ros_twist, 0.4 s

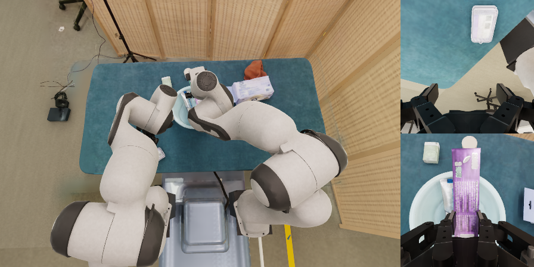R 515 9 211, 36 10 -93, 27 -96 0, 29. L 293 270 202, -31 49 -81, -84 -54 0, 85. Camera 17 3 1126, 31 0 -95, -3 -100 -1

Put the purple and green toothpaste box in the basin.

right_twist: {linear: {x: 0.001, y: 0.001, z: -0.121}, angular: {x: 0.00, y: 0.00, z: 0.00}}
right_gripper: {position: 0.000}
left_twist: {linear: {x: 0.000, y: 0.000, z: 0.000}, angular: {x: 0.00, y: -0.01, z: 0.00}}
left_gripper: {position: 0.085}
